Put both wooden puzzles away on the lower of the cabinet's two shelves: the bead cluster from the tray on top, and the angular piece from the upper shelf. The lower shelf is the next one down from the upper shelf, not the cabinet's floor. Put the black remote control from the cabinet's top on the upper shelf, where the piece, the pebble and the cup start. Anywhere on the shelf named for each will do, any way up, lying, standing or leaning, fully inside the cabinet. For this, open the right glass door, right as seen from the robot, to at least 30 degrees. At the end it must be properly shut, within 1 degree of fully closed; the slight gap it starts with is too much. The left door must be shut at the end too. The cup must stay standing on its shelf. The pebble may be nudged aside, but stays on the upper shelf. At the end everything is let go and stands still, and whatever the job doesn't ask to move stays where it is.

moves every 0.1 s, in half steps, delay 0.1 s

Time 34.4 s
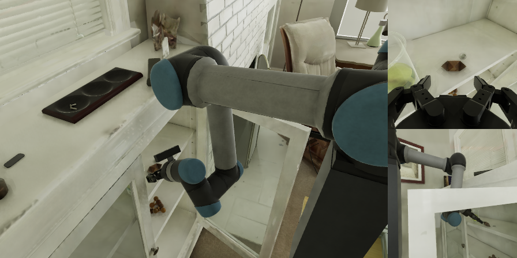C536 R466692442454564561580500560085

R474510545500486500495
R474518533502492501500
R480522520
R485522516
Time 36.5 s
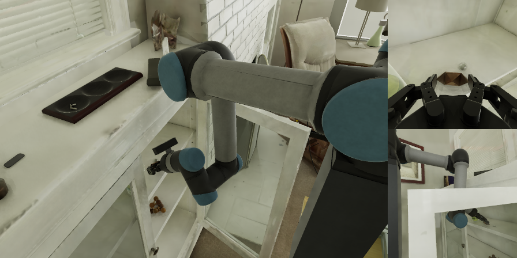C536 R463691449450565558576500566061

R500492507
R498492506
R498492506
R498492506
R500494504
R498496503
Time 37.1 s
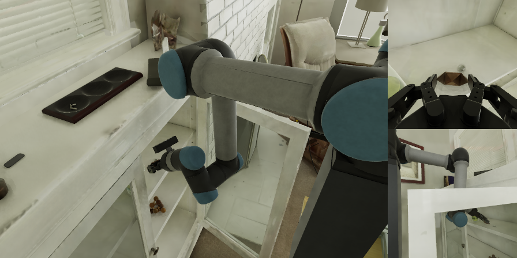C536 R463690449450564558576500566061

R499498502
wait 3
R522500481498496499490
R542498463497494498490
R577498430493488496490
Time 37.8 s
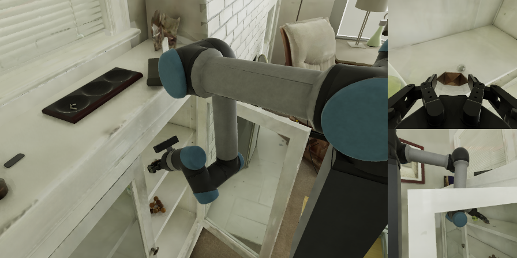C536 R466690447449565557574500567061

R592500414493484493490
R589528412492478490490
R571556422492478490490
R536606442492474490490
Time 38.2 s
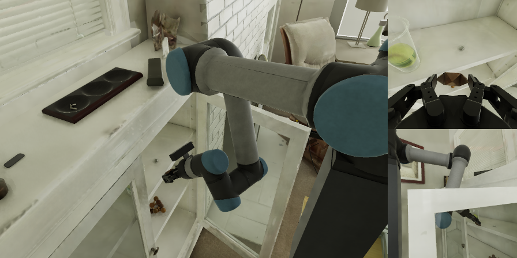C536 R480693433446569548566499575061

R517636454491472487490
R499662468492470486490
R497664467491472485490
R493666470491472487490
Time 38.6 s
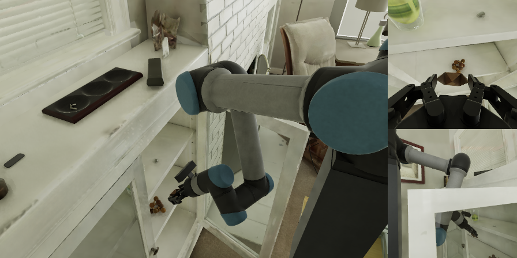C536 R481719426445576535552499586061

R494666468491472487490
R487662475491472487490
R478658479492474486490
R447634497495482490490
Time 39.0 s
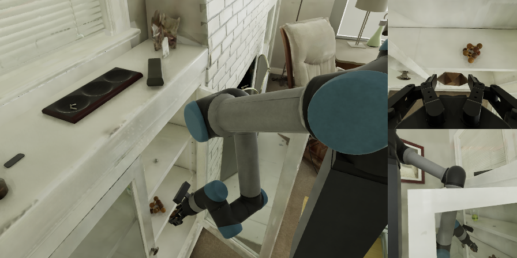C536 R479744423446581523538500592061

R420612506497488493490
R404580517498494496490
R408564518498496496490
R430546510
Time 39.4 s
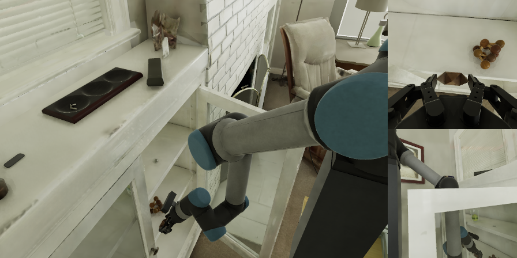C536 R464763428448583518532500595061

R447538502
R465532495
R471530494
R486522489
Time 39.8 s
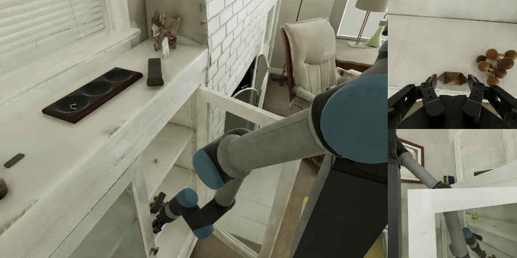C536 R456768431448583518532500595061

R493512484
R500506481499498497523
R499506483498498499523
R498504485500498500523
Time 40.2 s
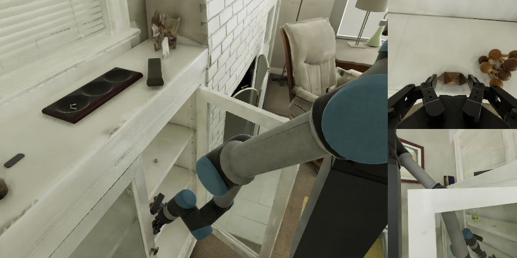C536 R455770431448584518532500595064

R497504486500498500517
R501504491
R502504494
hold
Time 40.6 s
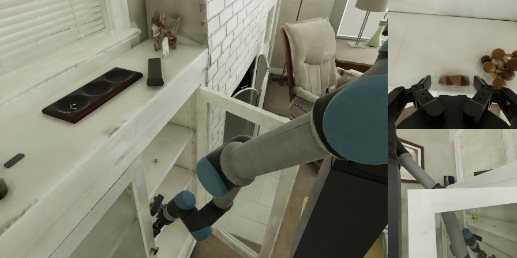C536 R455770430448584517532500595084

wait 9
R518482495
R538464489
R581448473500500500495
R605442472501500503495
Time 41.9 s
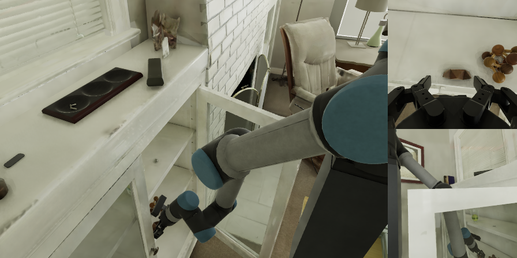C536 R459767426448584517531500595084

R622432468501504503490
R617422472502506504495
R587394486502514504494
R560374498502518504500
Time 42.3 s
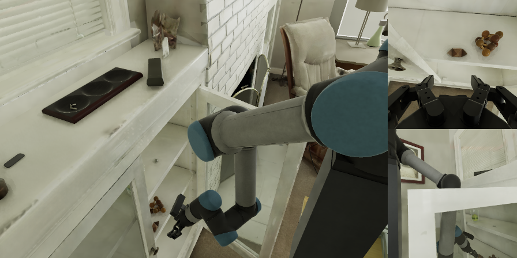C536 R480755418447583518532500595073

R526350512502526504500
R515346517502528504500
R504338519504530505500
R504340517504528505500
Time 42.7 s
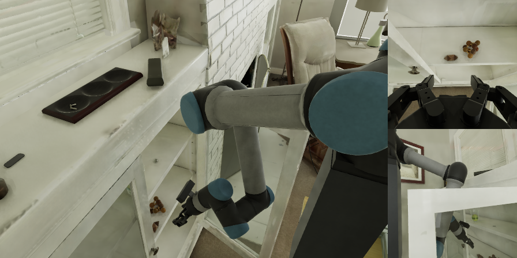C536 R485730418449582526545500589073

R504338512505526503500
R503340514503526502500
R502340511502526504500
R501340510502528504500
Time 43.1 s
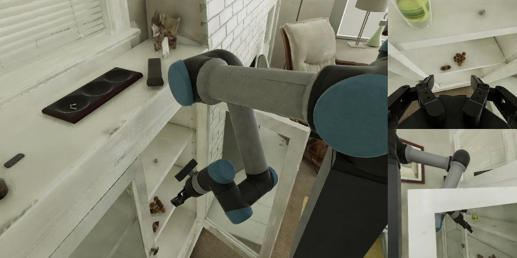C536 R486698420453580538561499579073

R502338508504528505500
R502338508505528503500
R505340508504526505500
R504338509504526505500
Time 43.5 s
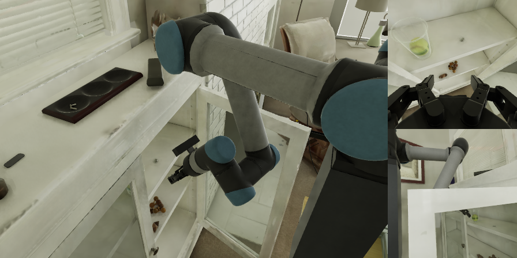C536 R487670421458578547574499568073

R504338509504526505500
R502338508504526505500
R502340508502524504500
R504340509503524502500
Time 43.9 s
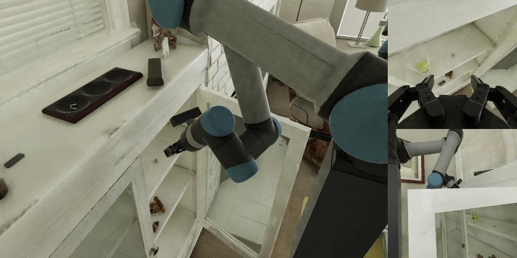C536 R487645422463576554582500557073

R504338509503524502500
R504338509505524503500
R502338511505522503500
R504340512503522502500
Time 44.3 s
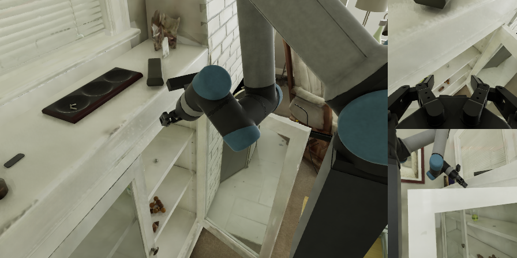C536 R488613424471574561591500542073

R504340512503520502500
R504342512503520502500
R492360521504520500500
R481376530504520500500
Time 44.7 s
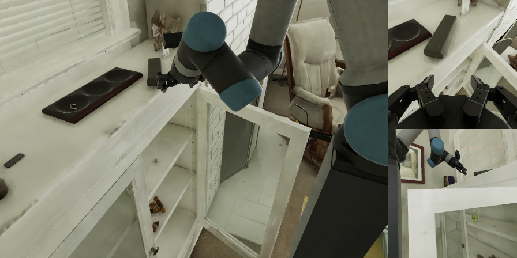C536 R488589426478573565595500532073

R450420553506520502500
R429450571505520503500
R414488583503520502500
R417502583502518501500
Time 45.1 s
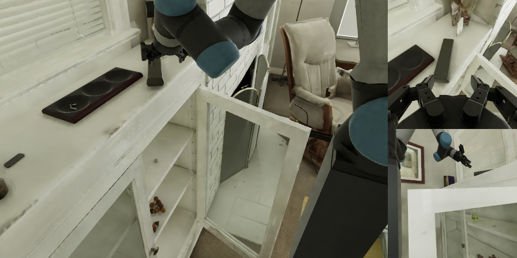C536 R479575436486571569598500520073

R439532570503512499500
R461552558502506501500
R487558539
R496546533
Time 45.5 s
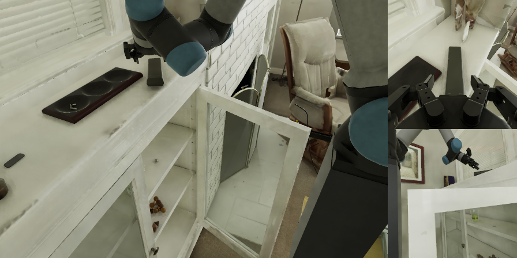C536 R468583448490570571599500514073

R503524521
R505510515
R507498511
R507498511
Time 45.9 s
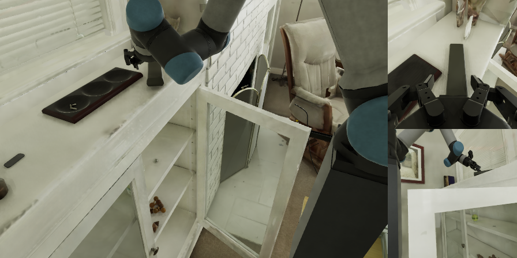C536 R467586450490570571599500514073

R505498508
R502498504
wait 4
R506518509500502500500
R512538515
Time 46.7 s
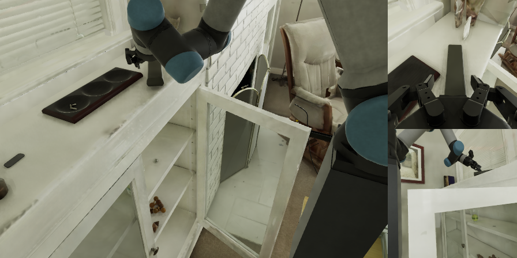C536 R468586451490570571599500513073

R510546518
R505542515
R500526507501502498460
R501516503501502498460
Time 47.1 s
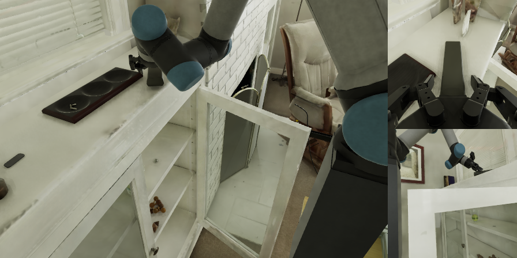C536 R469593454491570571599500512071

R501504498501500498460
R500506496498498499460
R500506496498498499460
R499504497498500499460
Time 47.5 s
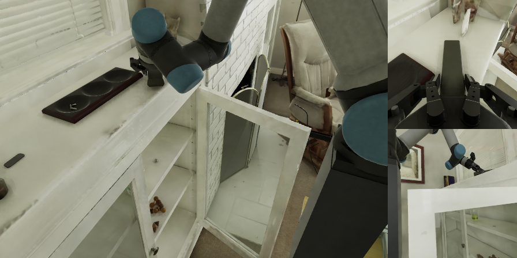C536 R469593454491569572599500512048

R499504497500500500460
R499504497
R500504496
R500504496
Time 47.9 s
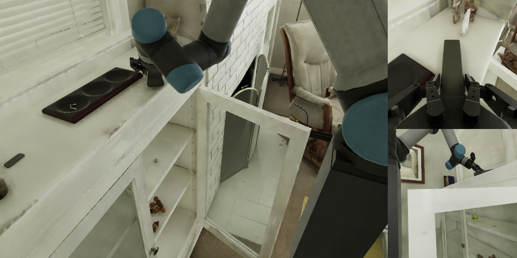C536 R469593454491569572599500512048

R502504497
R503484495
R507466493
R509450494
R508450495
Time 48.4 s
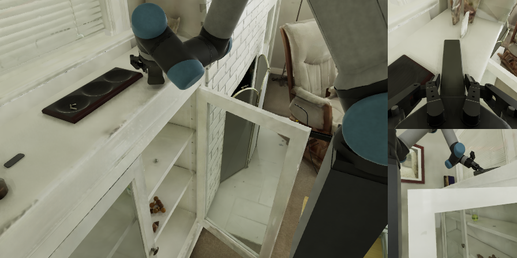C536 R470590454491570571599500512048

R504466498
R503484499
hold
hold
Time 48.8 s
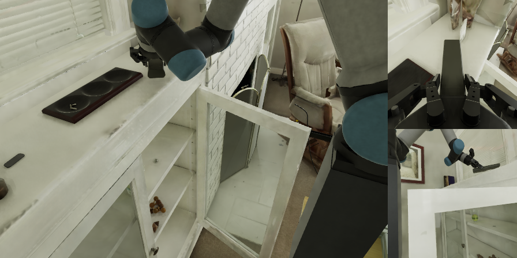C536 R471585453491569571599500512048

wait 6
R520496484
R539492465500496500490
R570488433498494499490
R588486416498490499490
R606490404498490499490
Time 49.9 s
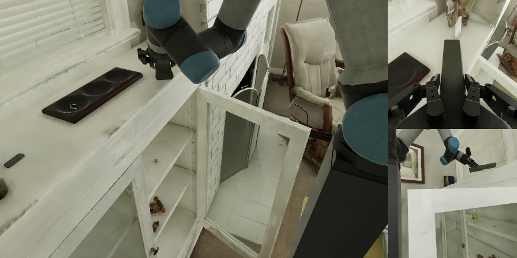C536 R479584445490570571599500515048

R608496400500488500490
R599526418497488501490
R587550437497488501490
R565596472496488500490
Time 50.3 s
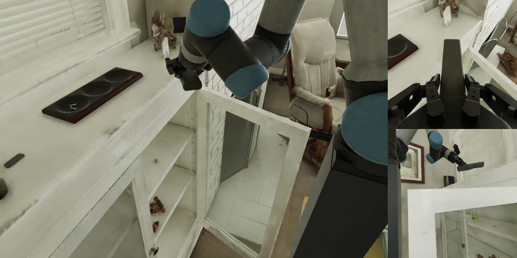C536 R500586428484571569597500523048

R549622493497488498490
R532648518495488497490
R523650527495488497490
R516656531494490498490
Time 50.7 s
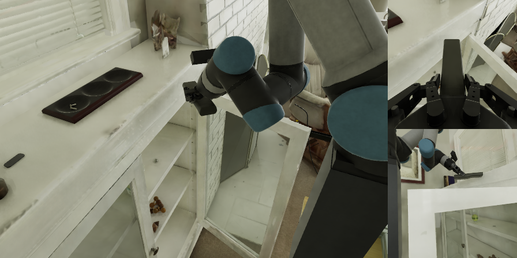C536 R506606428480572566596500529048

R515656533496490500490
R513656532498490499490
R513656532500490500490
R511656531502490501490
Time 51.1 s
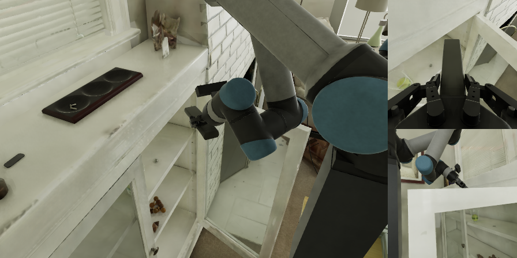C536 R509633434476573564593500536048

R512656529502490501490
R511656528503488502490
R511656528503488502490
R499650539503488502490
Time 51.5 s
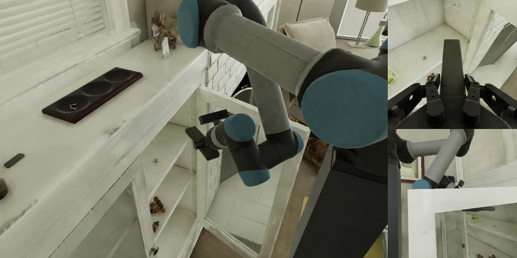C536 R510661440471572563591500542048

R488646549504488500490
R461618565503488502490
R444596574502488501490
R422558586500488500490
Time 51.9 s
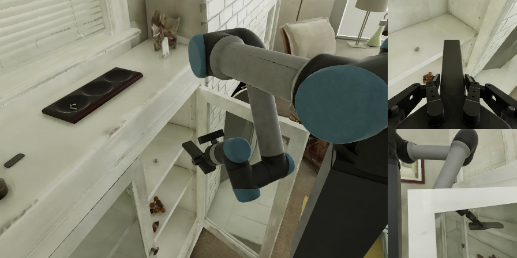C536 R505686452464569562587500549048

R416538589500488500490
R404516588500488500490
R401510586500488500490
R396504586500488500490
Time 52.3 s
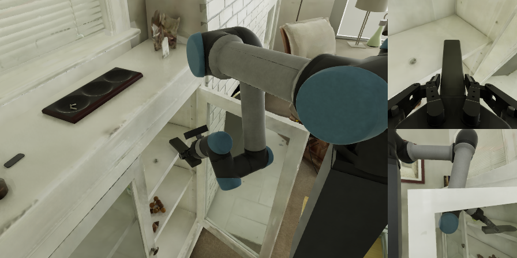C536 R490691468461570560584500555048

R396504586500488500490
R403500578500490500490
R411500569500490500490
R432504547502492501490
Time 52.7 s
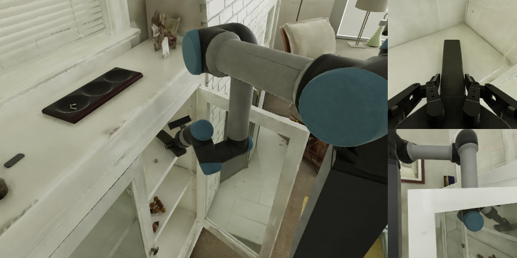C536 R476691482458570558581500559048

R447510535502494501490
R463520517
R471524512
R481520500
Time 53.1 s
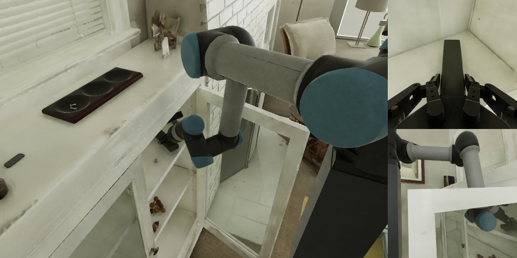C536 R469693490457569558580500560048

R488512493
R491506487498498499528
R491506487498498499528
R491506487498498499528
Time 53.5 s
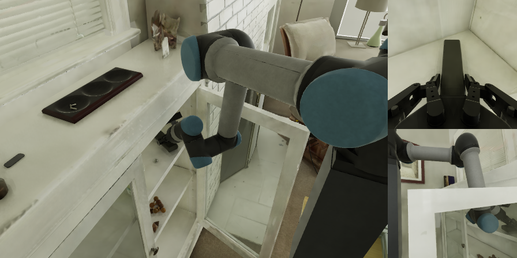C536 R468694491457569558580500560052

R490504489500498500521
R494502491500498500508
R496502495
R498502496
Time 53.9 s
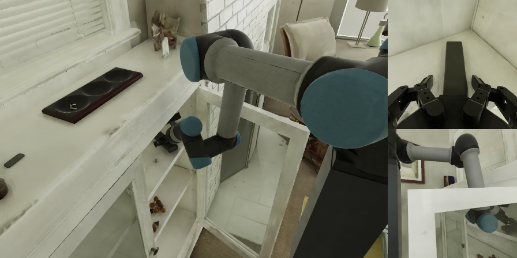C536 R467694490456569557579500561076

hold
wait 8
R515486481
R528472463
R556456429498500499500
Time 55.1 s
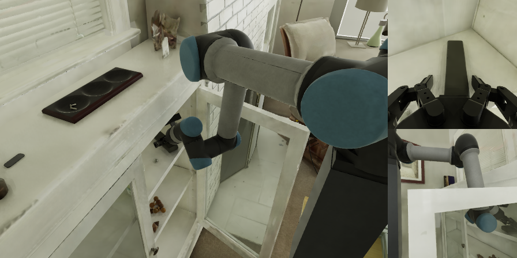C536 R469693486456570557579500561076

R574450412
R594446396495500497500
R600446398493500496500
R609446403488496490486
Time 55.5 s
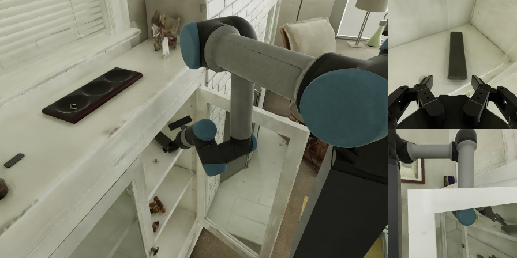C536 R480686470457572555578500562076

R615448407487494487486
R622444416482490484474
R624442420482490484487
R624424439480488480476
